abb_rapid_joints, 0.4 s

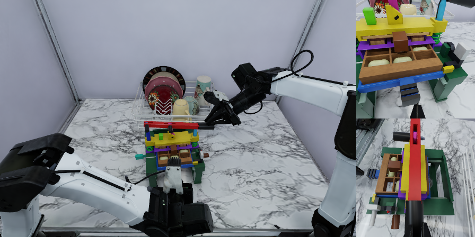R joints 26 105 91 -53 -48 -63, 317 -107 216, -9 78 -61, 99 15 4, 9. L joints -90 114 70 -22 -68 -71, 158 1 116, 93 -14 -33, -12 -99 9, 0. Camera -186 11 652, 77 -1 -64, 0 -100 2
T_ROB_R: MoveAbsJ [25.7,105.5,91.5,-53.4,-47.9,-63.2], vmax, fine, tool0;
T_ROB_R: g_MoveTo 9.2;
T_ROB_L: MoveAbsJ [-90.1,114.4,69.6,-21.7,-68.2,-70.8], vmax, fine, tool0;
T_ROB_L: g_MoveTo 0.0;

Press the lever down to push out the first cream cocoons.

T_ROB_R: MoveAbsJ [24.9,106.4,98.5,-62.3,-46.6,-63.0], vmax, fine, tool0;
